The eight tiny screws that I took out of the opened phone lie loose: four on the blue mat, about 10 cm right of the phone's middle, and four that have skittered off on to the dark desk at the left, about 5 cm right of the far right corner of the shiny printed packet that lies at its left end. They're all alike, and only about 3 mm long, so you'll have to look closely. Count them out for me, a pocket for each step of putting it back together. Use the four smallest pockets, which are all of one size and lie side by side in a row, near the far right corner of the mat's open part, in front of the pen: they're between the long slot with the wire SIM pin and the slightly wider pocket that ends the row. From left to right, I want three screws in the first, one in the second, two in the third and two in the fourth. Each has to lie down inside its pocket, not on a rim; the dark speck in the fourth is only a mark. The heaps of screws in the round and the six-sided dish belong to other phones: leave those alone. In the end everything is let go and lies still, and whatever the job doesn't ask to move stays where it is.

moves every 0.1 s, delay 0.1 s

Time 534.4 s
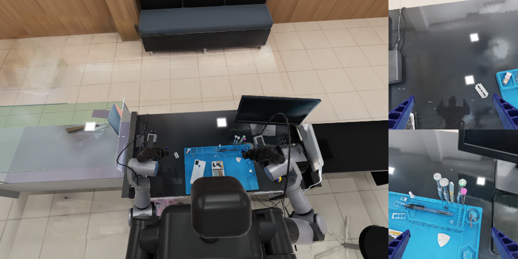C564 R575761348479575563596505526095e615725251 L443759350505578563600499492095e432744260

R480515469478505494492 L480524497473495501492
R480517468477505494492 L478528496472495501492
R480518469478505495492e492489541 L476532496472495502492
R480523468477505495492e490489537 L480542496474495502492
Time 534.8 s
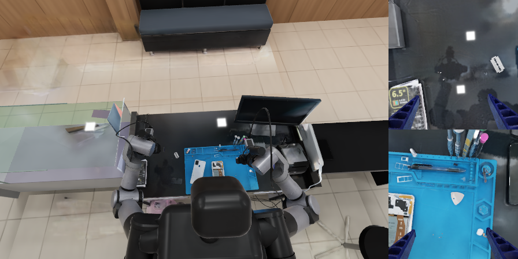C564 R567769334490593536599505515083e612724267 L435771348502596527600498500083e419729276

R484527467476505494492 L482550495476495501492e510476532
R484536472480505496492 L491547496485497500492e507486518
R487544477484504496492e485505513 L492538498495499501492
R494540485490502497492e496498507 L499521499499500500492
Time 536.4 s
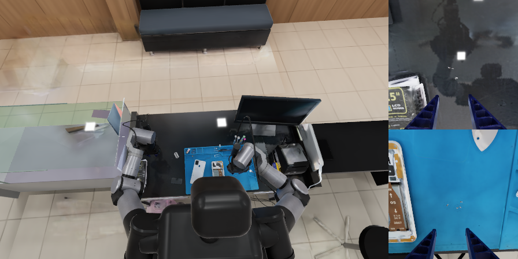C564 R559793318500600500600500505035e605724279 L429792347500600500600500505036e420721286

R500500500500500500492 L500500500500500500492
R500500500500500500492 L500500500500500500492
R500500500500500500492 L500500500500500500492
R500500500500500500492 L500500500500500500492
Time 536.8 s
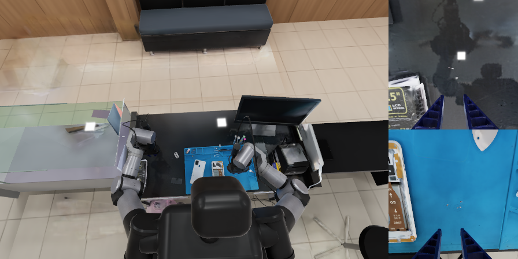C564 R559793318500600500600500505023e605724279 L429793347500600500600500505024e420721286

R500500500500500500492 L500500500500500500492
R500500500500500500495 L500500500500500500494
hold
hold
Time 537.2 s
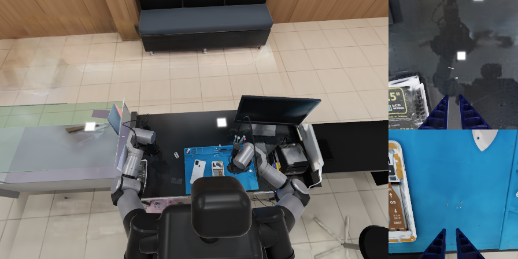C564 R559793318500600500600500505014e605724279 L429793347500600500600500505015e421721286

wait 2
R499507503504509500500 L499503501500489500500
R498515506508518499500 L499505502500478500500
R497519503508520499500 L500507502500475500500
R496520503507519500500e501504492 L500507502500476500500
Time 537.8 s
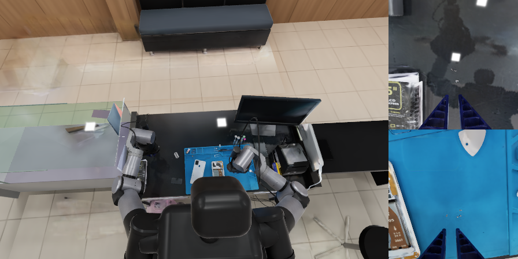C564 R559796321502600508599499487014e605726277 L428794348499600500596501526014e421722287

R497516501505512500500e503499497 L500507501500476499500
R501512500502506499500 L499508501500475499500e500499501
R500507500 L499509500499475500500e500499501
R500503499 L497508501499476501500
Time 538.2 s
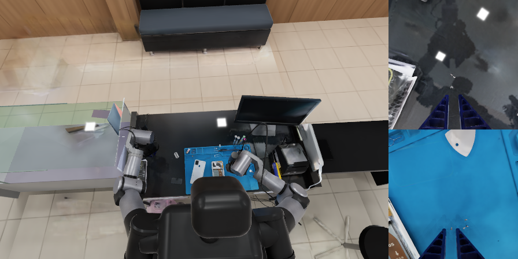C564 R559802322504599513596500471014e605727275 L428797349500600500580500560014e423722287

L499507502500476500500
L500507502500475499500
Re504494504 L500509501500475499500
Re504493505 L499511500500475500500
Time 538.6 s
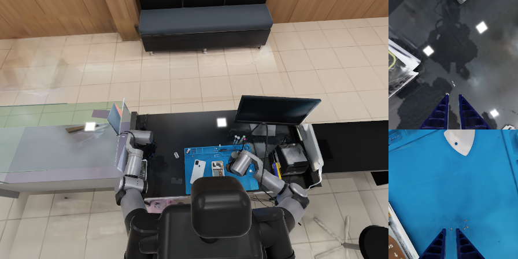C564 R558803321504599513595500470014e605727275 L427799350500600500552500585014e424723287

L499512499499482500500
L501512499499488499500
L501507500500494499500
L501502499
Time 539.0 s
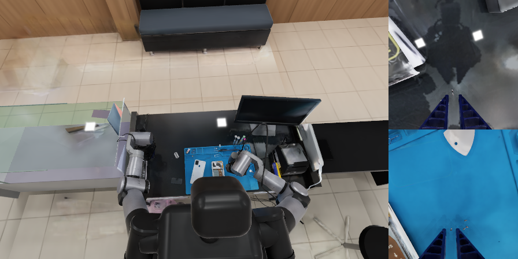C564 R559803321504599513596500470014e606726275 L427803350500600500530500595014e426724287

hold
hold
hold
hold
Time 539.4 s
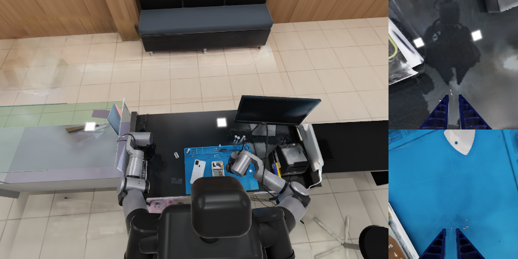C564 R559803321504599513596500470014e606726276 L427803350500600500530500595014e426724287

hold
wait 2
R500502499 L501502499
R499504498 L502504498
R500505497 L503504498
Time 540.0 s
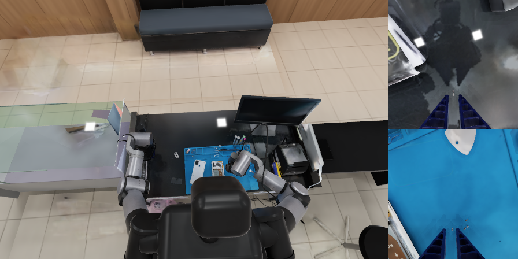C564 R558803321504599513596500471014e606726276 L427804350500600500530500595014e426725287

R500504497 L502503499
R500504498 L502503500
R499504498 L502503500
R499504497 L502503500
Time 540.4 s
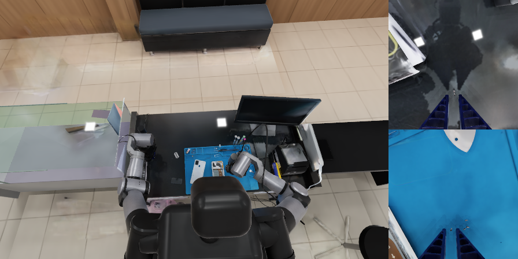C564 R558804321504599513596500471014e606726275 L428805349500600500530500595014e426725286

R499504497e502497501 L502503500
R499504498e502497502 L502503500
R501503499 L502503499
R501503499 L502504499
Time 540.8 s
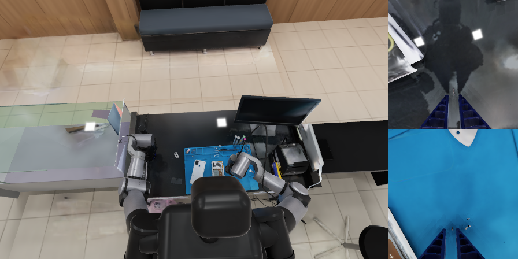C564 R558805320504599513596500471014e606726275 L429806349500600500530500595014e427726286

R501503499 L502503500
R501504498 L502503500
R500504497 L502503500
R500500500 L500500500
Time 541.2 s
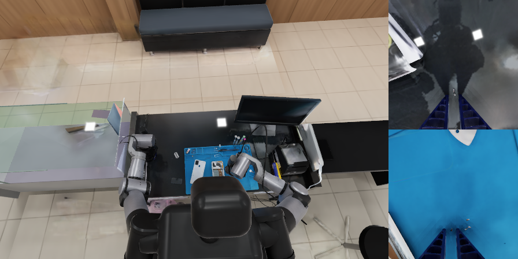C564 R558806320504599513596500471014e606726275 L429807349500600500530500596014e427726286

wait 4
R500501499
R500503498
R500504497
R500500500
hold
R500499500
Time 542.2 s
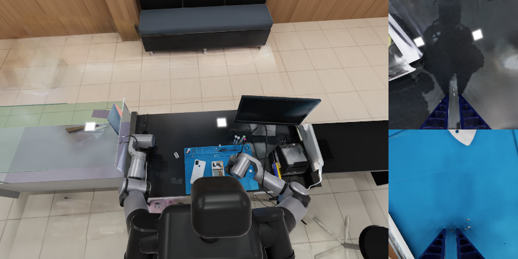C564 R558806320504599513596500470014e606726275 L429807349500600500530500595014e427726286

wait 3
R500501499 L500499500
R500502499 L500497500
R500502499 L499498500
L498499501
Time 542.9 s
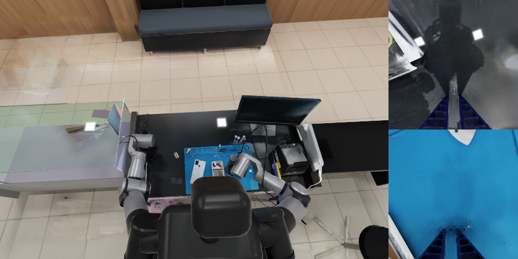C564 R558806319504599513596500470014e606726275 L429806349500600500530500595014e427726286

L498501501
L499502502
L500501502
hold
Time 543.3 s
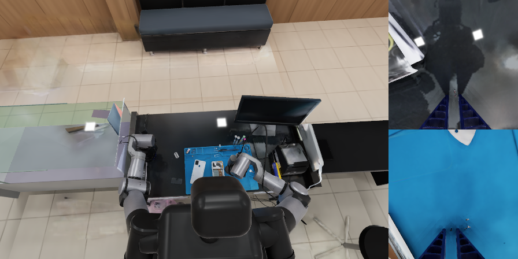C564 R558806319504599513596500470014e606726275 L429807349500600500530500596014e427726286

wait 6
R500501499500500500495 L501501501500500500495
R500501499500500500495 L500501501500500500495
R500501499500500500495 L500501500500500500495
R500502499500500500495 L501501499500500500495
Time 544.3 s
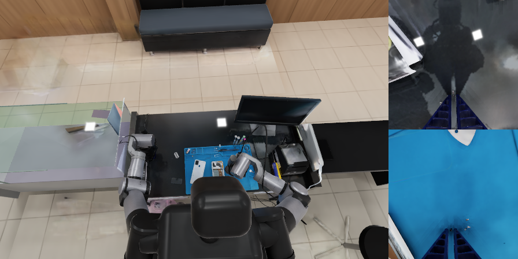C564 R558806320504599513596500470007e606726275 L429807349500600500529500596006e427726286

R500501499500500500495
R500501498
R500501498
R500501498
R500501498
R500501498500500500506
R500501498
R500501498
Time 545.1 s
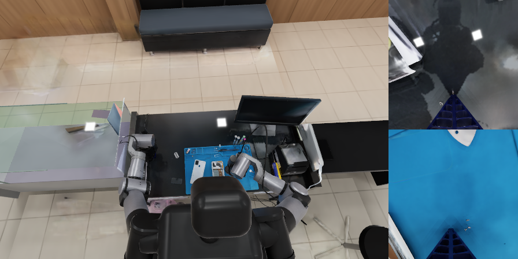C564 R558806320504599514596500470001e606726275 L429807349500600500530500596001e427726286

R500501498
R501501498
R501501499
R501501499
R501501499
R501492499 L502491499
R501483500 L503482498500501500500
R508476519509495499500 L516475498501507500500
R515475534516490498500 L529476494501512500500
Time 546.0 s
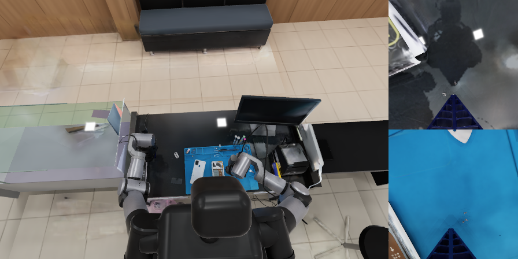C564 R559802320504599515596500472001e608724275 L431802348500600499532501595001e426727285

R520484542520487497500 L538483492501515500500
R521492546522486497500 L541489490501516500500
R522499542521486497500 L542493489500516499500e503502500
R521502540520487497500 L542495489500517499500e502499502
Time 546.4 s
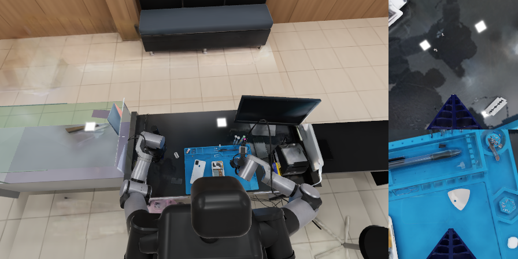C564 R566796338501589545600503492001e614719271 L446797343501600499551500586001e428729283

R518507530514491497500 L539495491501517501500
R514510522509494498500 L541495491501516500500
R508510514505497499500 L542496491501516500500
R504511507 L541496490501517500500e509496508
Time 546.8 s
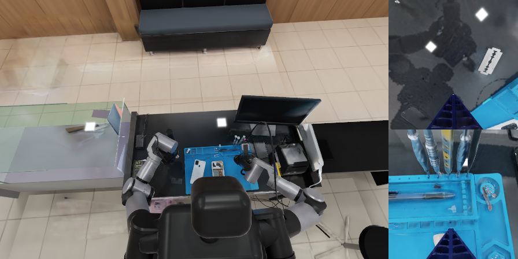C564 R572799350497579561600500505001e617718267 L463796338500600499569501572001e431730285

R500506503 L542497490501517500500e509493511
R501500503 L540497492502516501500
R500498503 L543498490501516500500
R500498502e499503497 L542499490501517499500
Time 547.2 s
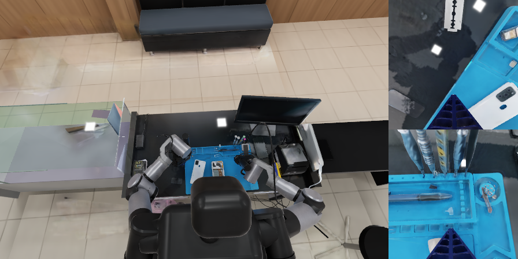C564 R572802351497579561600500505001e616719267 L480795333500600499584500554001e437729288

R500498502 L540500490500517500500e517490513
L541500490500516500500e519487515
L540501492501516501500
L541502490501516500500
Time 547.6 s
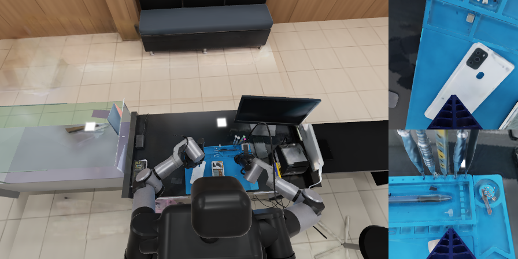C564 R572801352497579561600500505001e616720267 L497796328500600499595500532001e446726292

L540505490501516500500
L539507490501515500500e528488509
L530512493501511500500e521487508
L518515498501508501500
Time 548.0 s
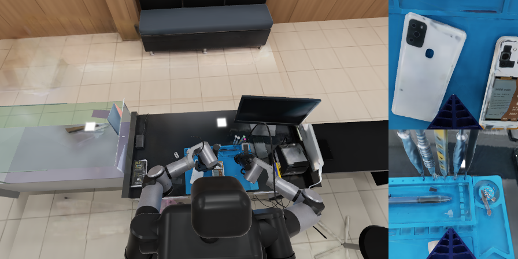C564 R572801352497579562600500505001e616720267 L514799323500600499599500511001e457724294

L508514499500504500500
L503511501
L500507501
L501502500e501496503
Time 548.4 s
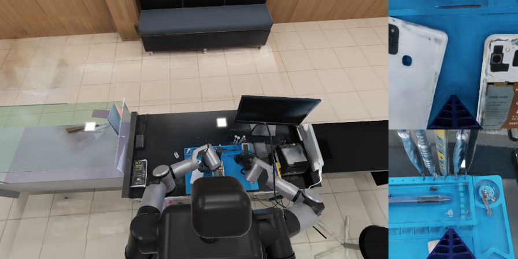C564 R572801352497579561600500505001e616720266 L517805323500600500600500506001e462723294

L502499501e500495504
L500498504
L500498502
L500499502
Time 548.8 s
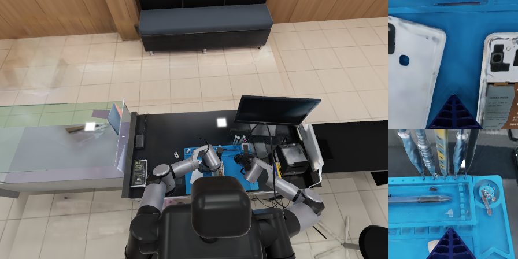C564 R572801352497579561600500505001e616720266 L517805323500600499600500505001e462723295

hold
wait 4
R500503499
R500506499
R500506500
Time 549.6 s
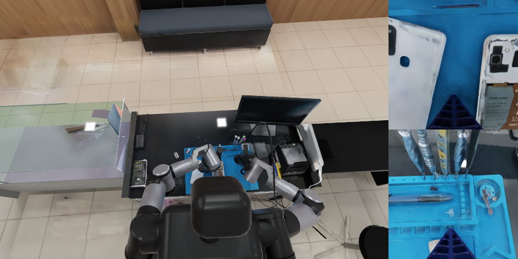C564 R572802352497579561600500505001e616720266 L517805323500600500600500505001e461722295

R500506499
R500506499
R501506499
R501503500
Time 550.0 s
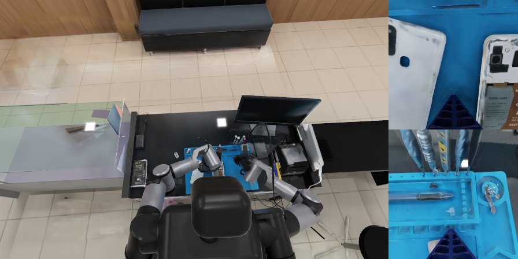C564 R572804351497579561600500505001e615721266 L517805323500600500600500505001e461722295

hold
hold
hold
R500501500501500500514 L500500500500500500508
R500500500501500500507 L500500500500500500508
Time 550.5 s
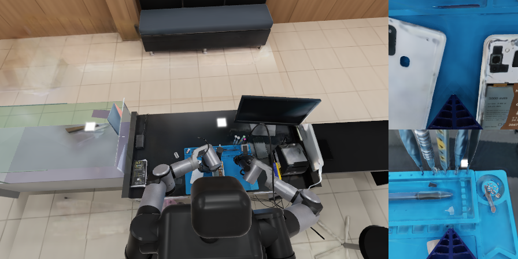C564 R572804352497579562600500505003e615722266 L517805323500600500600500505002e461722295

L500500500500500500506
hold
hold
hold
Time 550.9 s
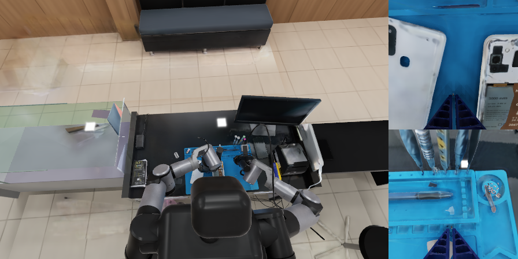C564 R572804351497578562600500505006e615721266 L517805323500600500600500505006e461722295

hold
R500492497498500500507 L497491501500499500508
R499485494496500500507 L494483501500498500508
R494484484489499499500 L479482507500492500500
R490489470481499499500 L464485511500486500500
R487492465477499499500 L448491515500480500500e453495502
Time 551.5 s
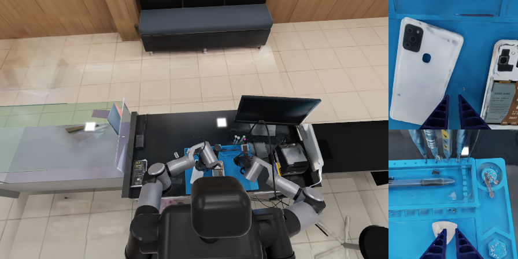C564 R571800344498587550600500505012e616718269 L510799326500600500599500514013e454721296

R487496462475499498500 L443494515500477500500e450495497
R487500464477500499500 L438496517500477500500
R488503465478500499500 L439498515500477500500
R492508474482500499500 L438500517500476500500
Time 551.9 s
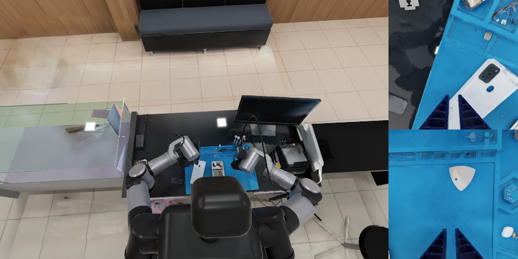C564 R566800327499599516600500505012e613715278 L485797333500600500589500546013e435719295

R494511483488500499500 L440500517500476499500
R498512491494500499500 L438501517500475500500
R499511497 L438502517499475500500
R499507500 L437504517499476500500
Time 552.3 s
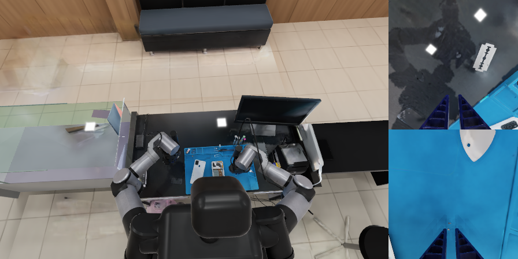C564 R564804321500600501600500505012e609718282 L460796340500600500567500574013e421717290

R499503499e497506497 L437505517500476500500
L445508514500478500500
L452510512500481500500
L467513508499487500500e505505500
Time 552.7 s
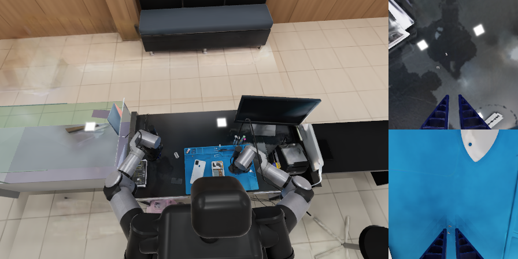C564 R564805321500600501600500505012e608719281 L436799348500600501540500592013e416715288

L477515505499491500500e508506502
L493516500499495499500
L497513500
L501507500
